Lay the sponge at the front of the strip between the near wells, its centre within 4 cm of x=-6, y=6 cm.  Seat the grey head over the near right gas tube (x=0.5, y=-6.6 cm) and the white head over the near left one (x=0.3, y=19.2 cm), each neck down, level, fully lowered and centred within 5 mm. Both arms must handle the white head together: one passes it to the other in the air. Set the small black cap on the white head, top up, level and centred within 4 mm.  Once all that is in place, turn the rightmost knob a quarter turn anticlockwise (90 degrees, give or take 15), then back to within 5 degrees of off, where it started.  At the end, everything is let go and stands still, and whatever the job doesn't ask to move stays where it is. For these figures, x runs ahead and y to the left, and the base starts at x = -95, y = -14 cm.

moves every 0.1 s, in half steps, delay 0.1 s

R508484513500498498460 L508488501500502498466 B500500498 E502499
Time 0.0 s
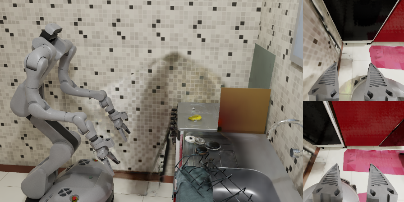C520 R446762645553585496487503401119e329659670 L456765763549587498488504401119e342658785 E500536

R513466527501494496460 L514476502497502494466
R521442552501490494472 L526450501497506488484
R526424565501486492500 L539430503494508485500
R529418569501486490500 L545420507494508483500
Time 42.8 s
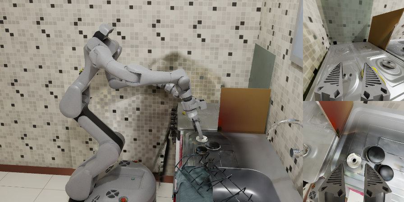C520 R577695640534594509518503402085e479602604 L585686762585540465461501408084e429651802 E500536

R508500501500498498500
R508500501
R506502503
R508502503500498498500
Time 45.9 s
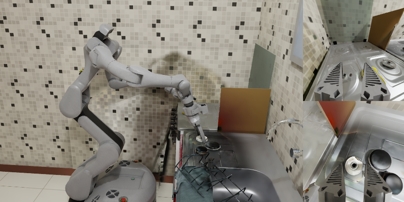C520 R582703640538592509522501402085e480605606 L585686762585540465461501408084e429651802 E500536

R500504502500502500495
R498502502500500500490
R498502502502500502490
R498502502502500502490
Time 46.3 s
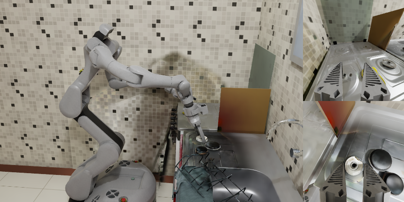C520 R582703641538592509521501402073e480605606 L585686762585540465461501408084e429651802 E500536

R500500498500500500490
R498500500500500500490
R500500498498500500495
R500500500500500500495
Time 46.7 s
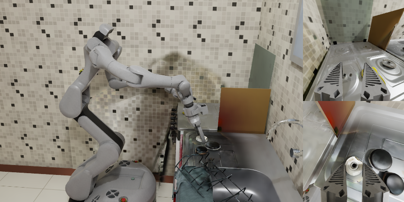C520 R582703640538592509521501402068e480605606 L585686762585540465461501408084e429651802 E500536

R499486504500500500495
R500472502500500500505
R507448523503492496500
R510430545505486491500
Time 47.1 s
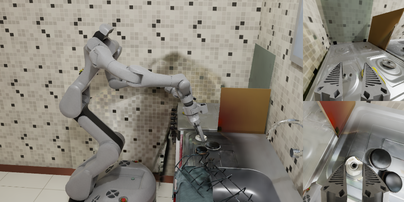C520 R581701642537592510522501402068e480604605 L585686762585540465461501408084e429651802 E500536

R512422565506480487500
R512420577508478485500
R513420585508476483500
R517416587508474481500
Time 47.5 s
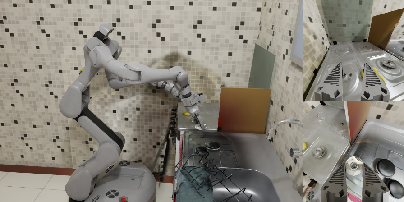C520 R581687656542589520536504407068e479600603 L585686762585540465461501408084e429651802 E500536

R517414591510474481500
R517412591510476483500
R515414589510476483500
R515416591510476483500
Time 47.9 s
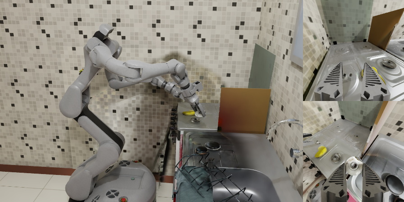C520 R583672673547582533553504415068e480596602 L585686762585540465461501408084e429651802 E500536

R515416591510476483500
R516416593510474483500
R512428577508480485500
R510440561506484487500
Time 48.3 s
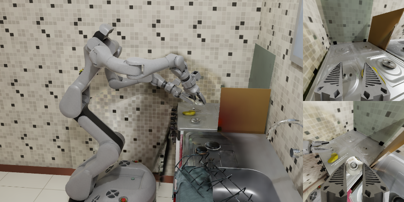C520 R584658690548575546567503426068e482593603 L585686762585540465461501408084e429651802 E500536

R508464533503492492500
R508480515
R507488507
R505488507
